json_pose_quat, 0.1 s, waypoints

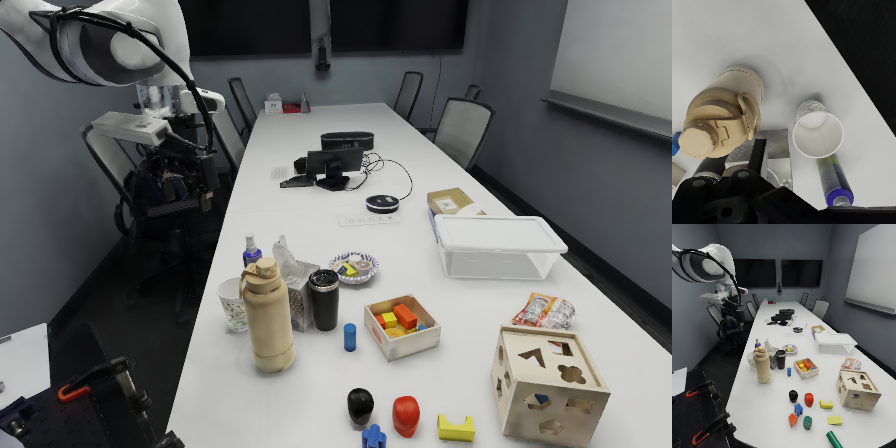R 399 157 377, -4 2 -100, -31 95 3, 88. Camera 160 -504 664, 60 65 -46, 72 -69 -3
{"arm": {"position": [0.399, 0.157, 0.377], "rotation": [0.016, 0.155, -0.988, -0.013], "gripper": 0.088}}

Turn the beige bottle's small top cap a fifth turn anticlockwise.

{"arm": {"position": [0.489, 0.090, 0.318], "rotation": [0.003, 0.159, -0.987, -0.002]}}
